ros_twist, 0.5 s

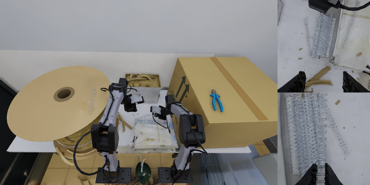R 391 -99 122, 20 48 -85, 98 -12 16, 12. L 356 68 290, 9 -48 -87, -98 -19 1, 45. Camera -72 57 959, 64 -2 -76, 0 -100 2

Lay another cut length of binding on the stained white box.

right_twist: {linear: {x: -0.112, y: 0.006, z: 0.034}, angular: {x: 0.02, y: 0.01, z: -0.05}}
right_gripper: {position: 0.000}
left_twist: {linear: {x: 0.000, y: 0.000, z: 0.000}, angular: {x: 0.00, y: 0.00, z: 0.00}}
left_gripper: {position: 0.046}
